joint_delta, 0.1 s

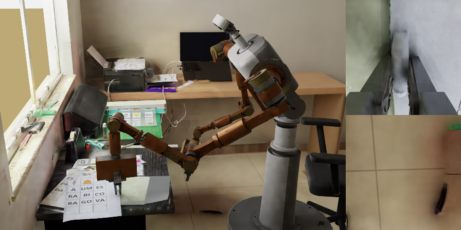R joints 115 -88 -69 -78 13 52 -8, 453 -436 -354, 22 1 -98, 1 -100 0, 84. L joints -5 94 -101 -68 11 121 -105, 811 362 24, -1 0 -100, 99 12 -1, 8. Base. Camera 686 1783 863, -6 -94 -34, -100 7 0

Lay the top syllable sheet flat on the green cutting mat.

L495500506475502522505492 B500500500
